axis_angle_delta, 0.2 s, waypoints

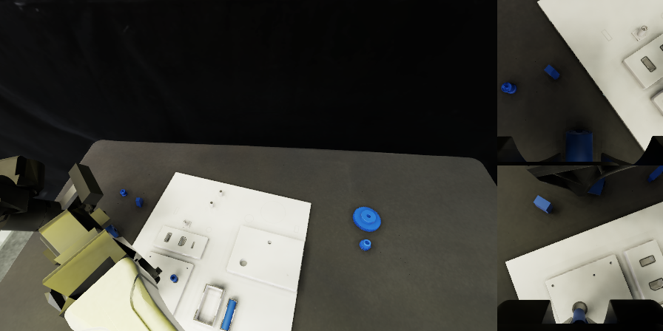R 286 193 57, 20 32 -92, 85 -52 1, 14. L 391 354 30, 36 -37 -86, -70 -71 2, 46. Camera 198 -25 569, 62 9 -78, 10 -99 -3

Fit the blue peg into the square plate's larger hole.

right position: 0.3 0.1 -0.5; rotation: 0.42 0.89 -0.20 0.3; gripper: 0.0
left position: 0.4 -0.1 -0.2; rotation: 0.45 -0.79 0.42 0.6; gripper: 4.5
